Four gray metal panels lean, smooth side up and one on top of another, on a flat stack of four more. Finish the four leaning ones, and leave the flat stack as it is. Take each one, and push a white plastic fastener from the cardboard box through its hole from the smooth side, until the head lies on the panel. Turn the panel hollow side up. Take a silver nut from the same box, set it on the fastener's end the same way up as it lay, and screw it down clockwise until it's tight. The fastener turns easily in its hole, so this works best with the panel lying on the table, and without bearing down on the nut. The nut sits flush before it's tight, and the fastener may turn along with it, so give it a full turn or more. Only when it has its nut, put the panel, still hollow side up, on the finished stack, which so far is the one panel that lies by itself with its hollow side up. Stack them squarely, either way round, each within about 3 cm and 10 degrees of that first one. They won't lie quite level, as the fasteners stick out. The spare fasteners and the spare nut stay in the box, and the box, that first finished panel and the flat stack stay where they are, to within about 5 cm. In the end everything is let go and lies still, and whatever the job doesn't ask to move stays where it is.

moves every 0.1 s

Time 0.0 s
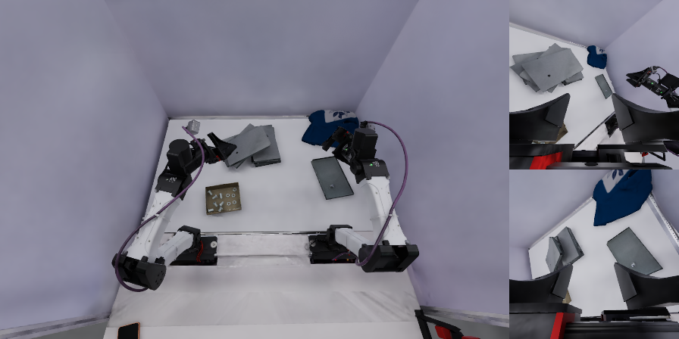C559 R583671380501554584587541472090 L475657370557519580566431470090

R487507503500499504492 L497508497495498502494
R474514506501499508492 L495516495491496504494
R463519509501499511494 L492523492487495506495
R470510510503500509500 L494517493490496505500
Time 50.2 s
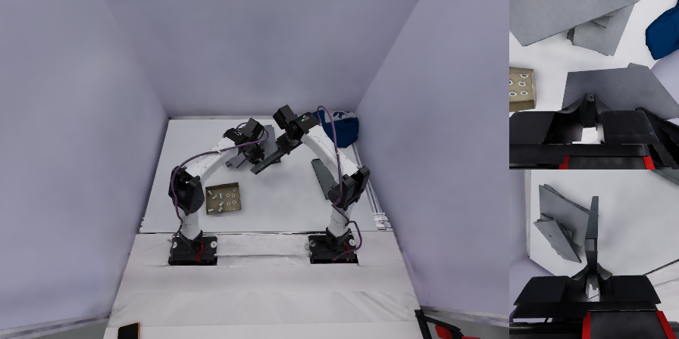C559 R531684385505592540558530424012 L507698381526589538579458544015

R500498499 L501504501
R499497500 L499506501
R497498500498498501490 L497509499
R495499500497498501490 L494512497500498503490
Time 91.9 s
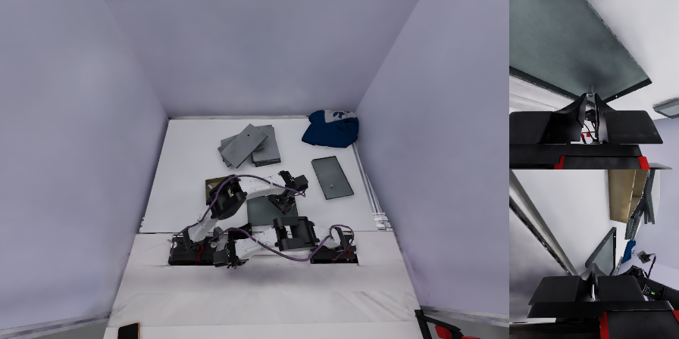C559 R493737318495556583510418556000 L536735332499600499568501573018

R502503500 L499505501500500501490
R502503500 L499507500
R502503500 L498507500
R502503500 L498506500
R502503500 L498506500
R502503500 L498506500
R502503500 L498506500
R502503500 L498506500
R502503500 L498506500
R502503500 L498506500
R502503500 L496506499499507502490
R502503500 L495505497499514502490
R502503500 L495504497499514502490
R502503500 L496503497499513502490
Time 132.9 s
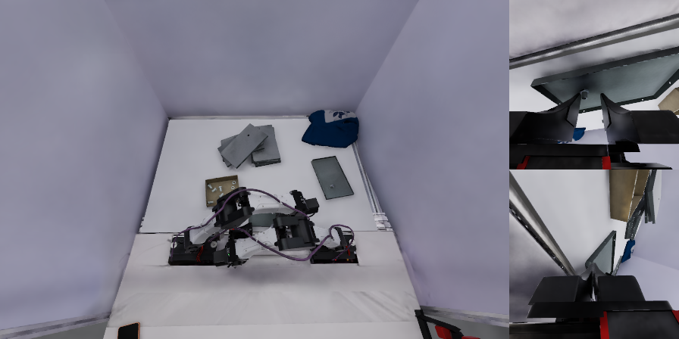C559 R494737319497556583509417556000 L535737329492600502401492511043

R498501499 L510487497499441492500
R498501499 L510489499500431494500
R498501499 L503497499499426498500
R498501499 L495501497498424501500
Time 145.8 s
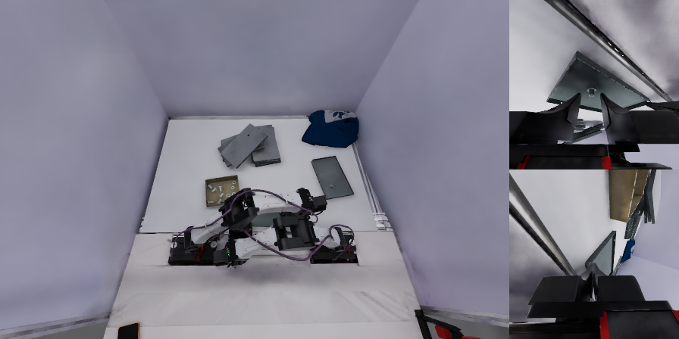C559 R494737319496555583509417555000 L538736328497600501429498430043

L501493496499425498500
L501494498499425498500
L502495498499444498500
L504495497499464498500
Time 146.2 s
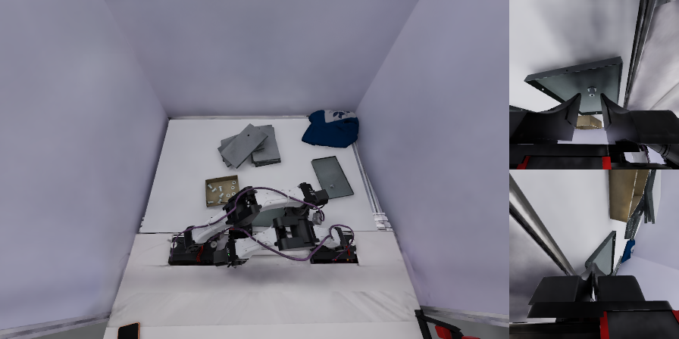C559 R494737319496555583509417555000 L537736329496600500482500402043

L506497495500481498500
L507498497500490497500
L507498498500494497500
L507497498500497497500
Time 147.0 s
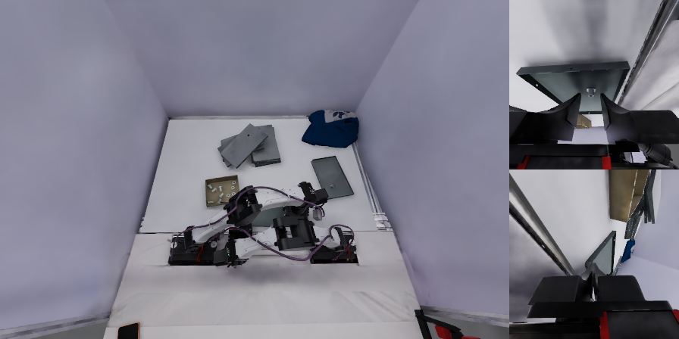C559 R494737319496555583509417555000 L537737328495600500495499400043

L506496499
L505496500
L505496500
L504497500
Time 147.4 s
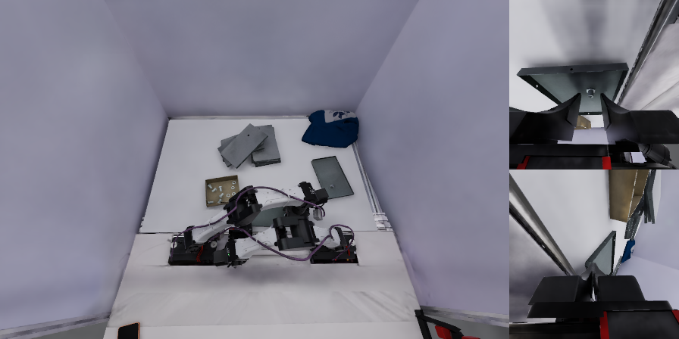C559 R494737319496555583509417555000 L538737328496600499495499400043

L503496500
L502496500
L501496500
L500496500
L500496500
L500496500
L500497500
L500497500
L500497500
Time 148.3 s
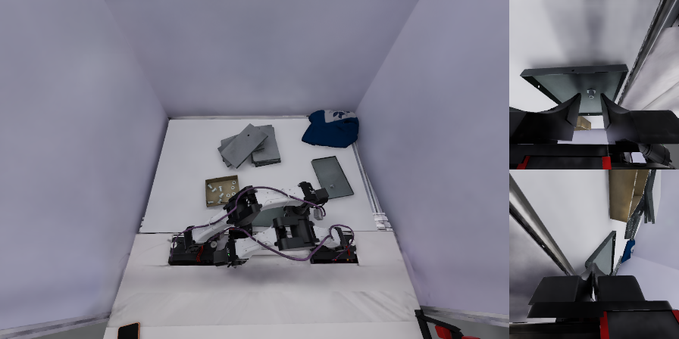C559 R494737319496555583509417555000 L538736328497600500495499400043

L500498500
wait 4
L499503499
L499506498499500502500
L499508498499500503491
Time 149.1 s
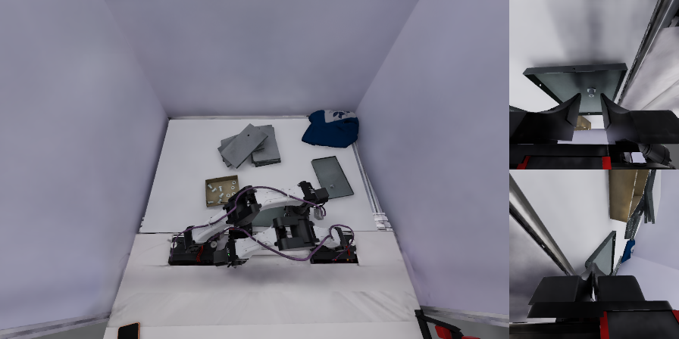C559 R494737319496555583509417555000 L538736328498600500495500400042

L499511498499500503491
L499514498499500504493
L499513498499500503500
L499513498499500503500
L499513498499500503500
L499513498499500503500
L499513498499500503500
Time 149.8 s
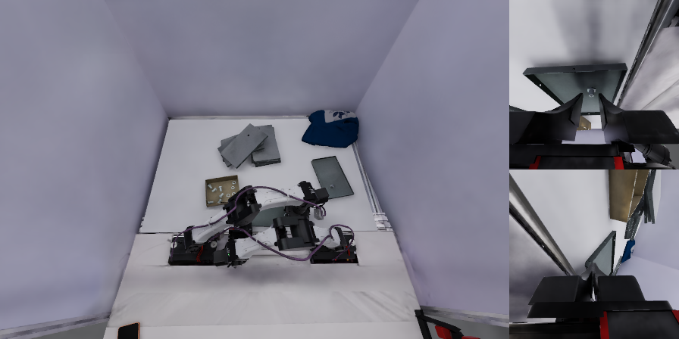C559 R494737319496555583509417555000 L538736328498600500495500400035

L499513498499500503500
L500511498499500503500
L501506499
L501502500
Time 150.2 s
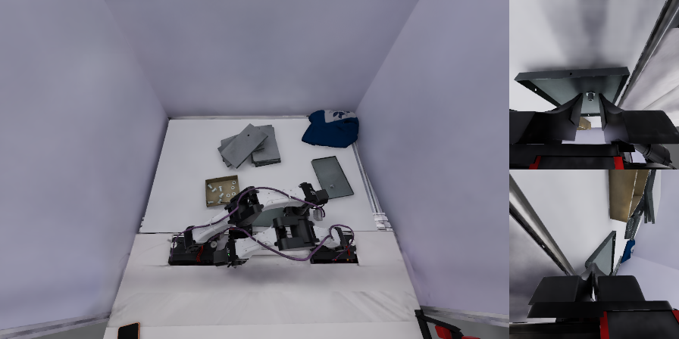C559 R494737319496555583509417555000 L538738328495600499495499400035

L501502500
L502502499
L502502500
L502502500
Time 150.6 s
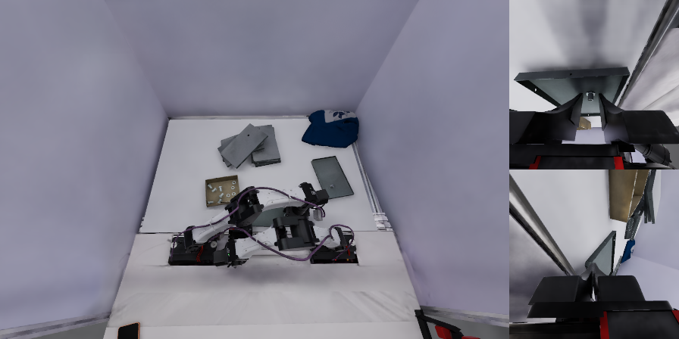C559 R494737319496555583509417555000 L538738328495600499495499400035

L501502500
L501502500
L501502500
L501502500
L501502500
L501502500
L501502500
L501502500
L501502500
L501502500
L501502500
L501502500
L502502500500500499493
L503501500500500499493
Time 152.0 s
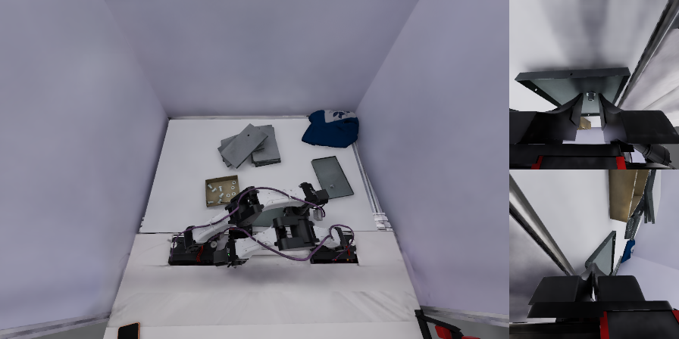C559 R494737319496555583509417555000 L538738328495600499495499400032

L503501499500500500467
L503501498499500500470
L501501499499501500481
L501501499500501500482
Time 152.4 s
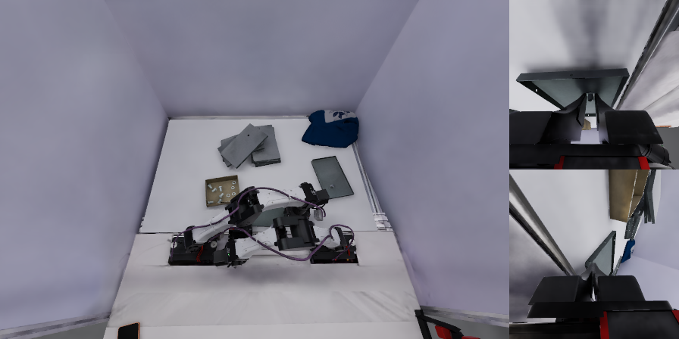C559 R494737319496555583509417555000 L538738328495600499495499400019

L501501500500501500482
L501501500500501500482
L501499500
L501498500
L501497499499512500490
L501497499499523500490
L501496499499533500490
L501496499499539500490
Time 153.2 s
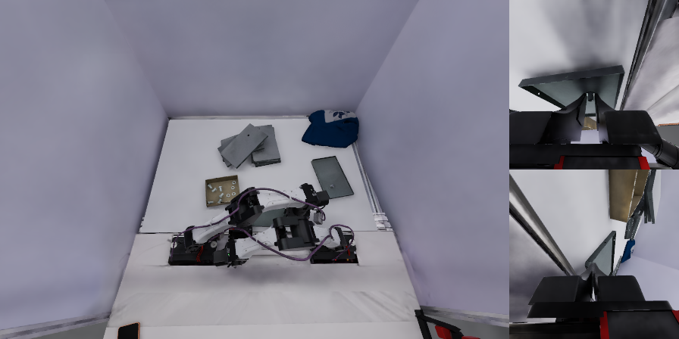C559 R494737319496555583509417555000 L538738327494600499480498402019

L501496499499542499490
L500496499499545499490
L500495499498547499490
L500493499498548499490
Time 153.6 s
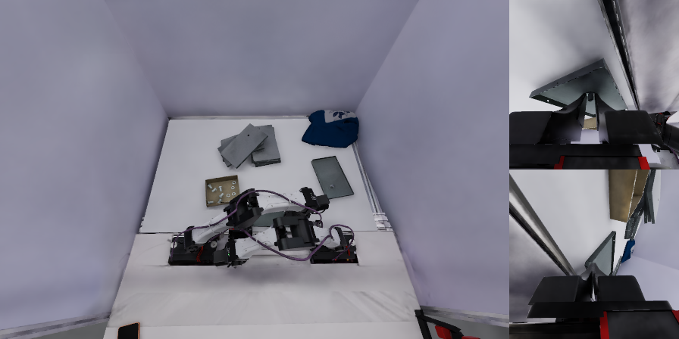C559 R494737319496555583509417555000 L538738327494600500449497414019

L500492500498549499490
L500491500498550499490
L500491501498550499490
L500489501498550499490
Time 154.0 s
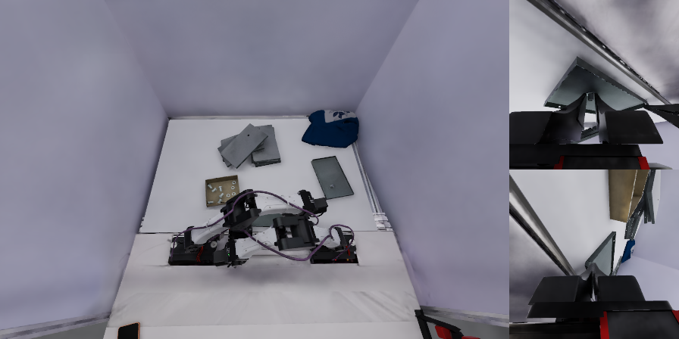C559 R494737319496555583509417555000 L538738327495600500421496439019

L500489501498550500490
L499489501498550500490
L499489501498550499490
L499488501499550499490
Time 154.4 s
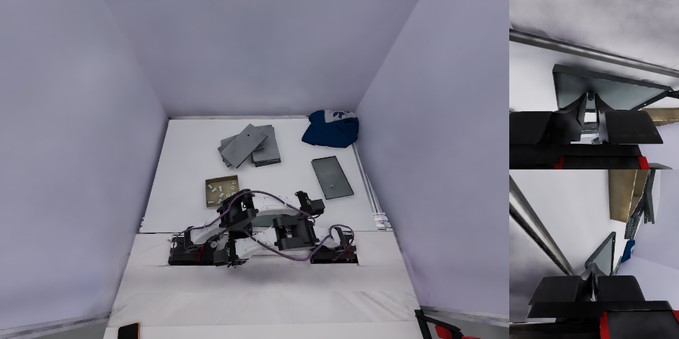C559 R494737319496555583509417555000 L538738326495600499403495475019

L499487501499550499490
L499487502499549499490
L499487502499537499490
L499487502499526499490
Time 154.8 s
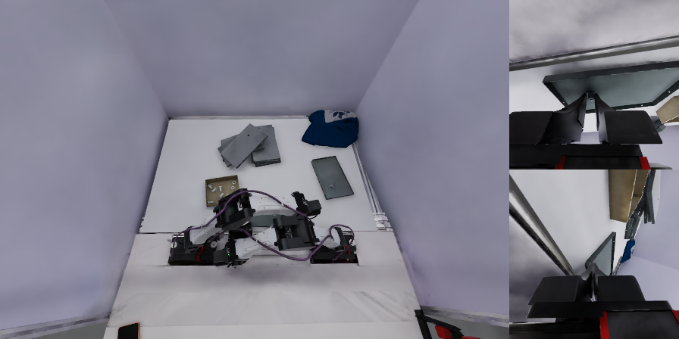C559 R494737319496555583509417555000 L538738326494600499401494511018

L499487502500515499490
L498487503500510499490
L500500500500500500490
hold
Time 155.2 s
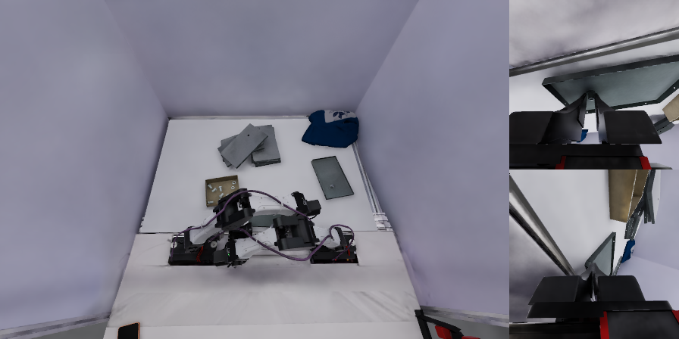C559 R494737319496555583509417555000 L538738326494600499402494516018

hold
hold
hold
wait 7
L500499500500501500521
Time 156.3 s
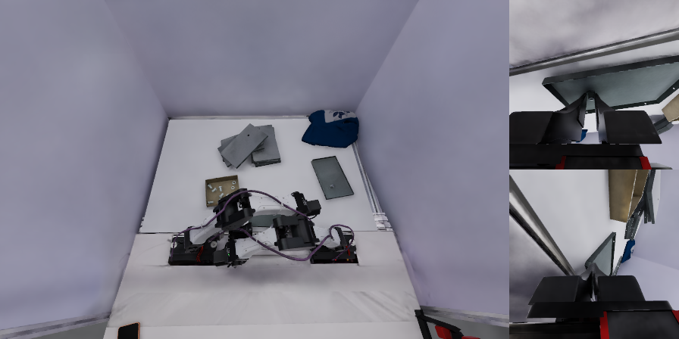C559 R494737319496555583509417555000 L538738326494600500401494516018

L500498500500501500521
L500497500500501500520
L505496500
L506481499499501497500
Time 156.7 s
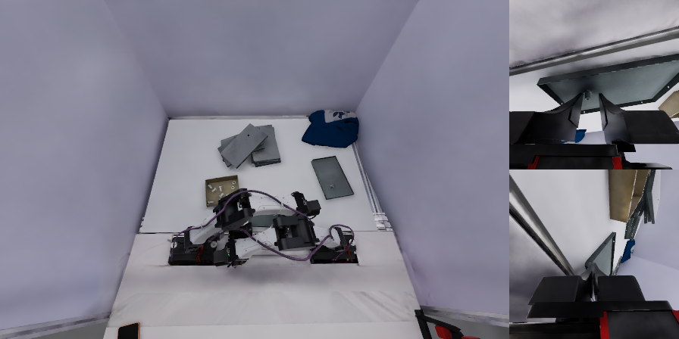C559 R494737319496555583509417555000 L536738326492600500401492515036

L506466499499501497500
L506461499499501497500
L489460505501497499500
L467465509501493503500
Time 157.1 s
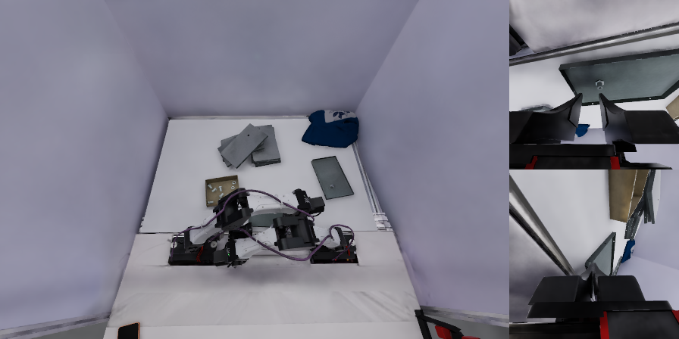C559 R494737319496555583509417555000 L542732327500600500401500515037

L449469514502488503500
L441468520502484501500
L450469521503484499500
L455472524504483497500
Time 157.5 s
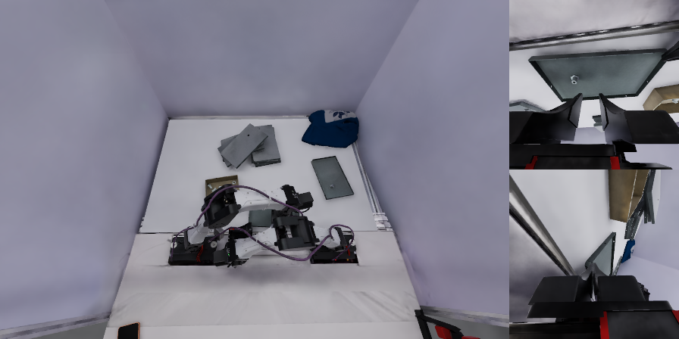C559 R494737319496555583509417555000 L529728330498600499400498504037

L457477523505482497500
L459481518504485499500
L457479521504483498500
L455479524505482497500
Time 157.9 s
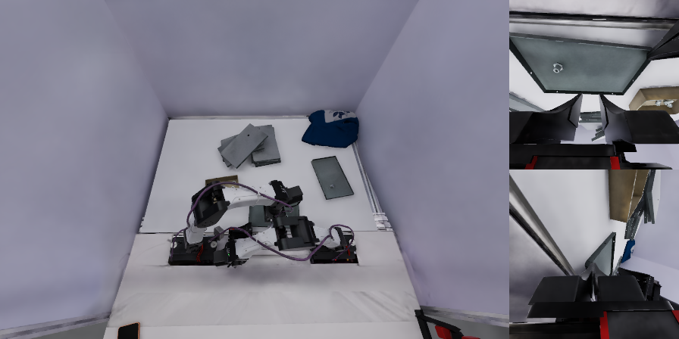C559 R494737319496555583509417555000 L520727334501600500400501490037

L457481521505484498500
R499494498 L468482516503465499500
R499487498 L482483510502447499500
R500481498 L487486506500430499500
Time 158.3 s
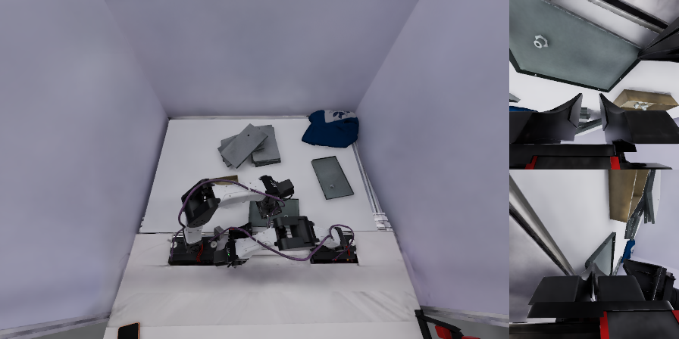C559 R494737319496555583509417555000 L513725338505600502409505459037

R500475498499500500500 L489487505499421499500
R503472498496499501500 L485490503497416501500
R505468498493499502500 L483491501496414501500
R508467497491498502514 L468491508497430501500
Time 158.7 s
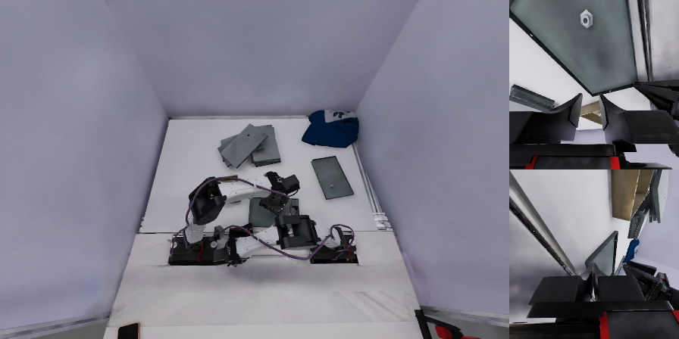C559 R495736318497561579511421561000 L514725338507600503459506409037

R509467499492497502507 L455492513499447501500
R509469502494496501506 L445492517500462501500
R510473503493495501500 L443490518502471499496
R512475504492495502505 L448485521504475495500
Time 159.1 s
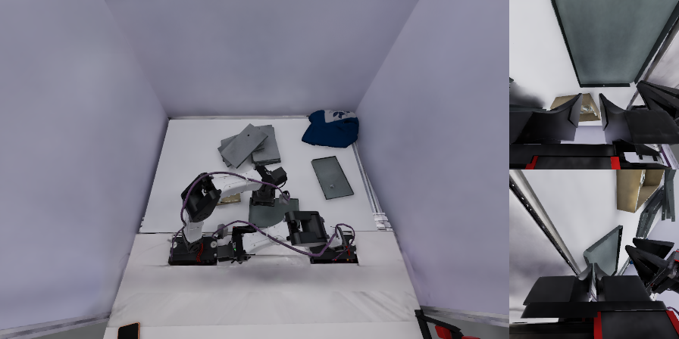C559 R498735316496570571512430570005 L500727342504600502497502400036

R512475505491495503505 L452485522505478494500
R511474505490495504509 L453489522504479494500
R510475504489494504505 L453492521503480495500
R511478503488493504500 L454494519502481495500
